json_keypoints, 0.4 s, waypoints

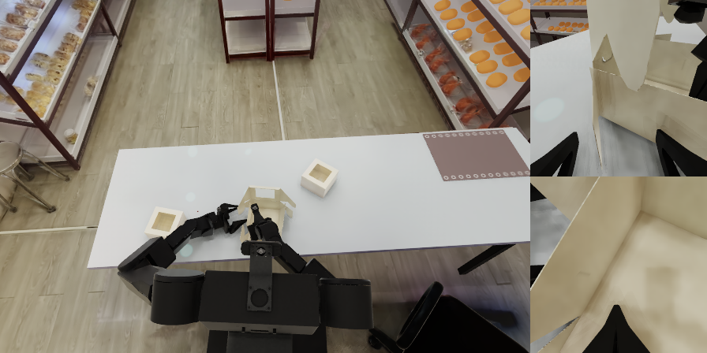R 389 52 16, 44 31 -84, 45 -89 -9, 0. L 443 119 35, 47 -86 -21, -87 -48 0, 70. Camera -176 -31 1240, 56 4 -83, 4 -100 -2
{"right": {"points": [335.3, 14.8, 116.8, 384.0, 60.6, 16.7, 393.0, 42.8, 14.9]}, "left": {"points": [386.6, 221.3, 60.2, 403.8, 96.7, 34.9, 483.0, 140.6, 34.7]}}

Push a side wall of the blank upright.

{"right": {"points": [335.4, 14.6, 115.5, 383.6, 59.7, 14.7, 392.4, 41.8, 13.0]}, "left": {"points": [392.3, 210.4, 66.0, 408.5, 85.4, 40.8, 489.2, 129.9, 40.7]}}
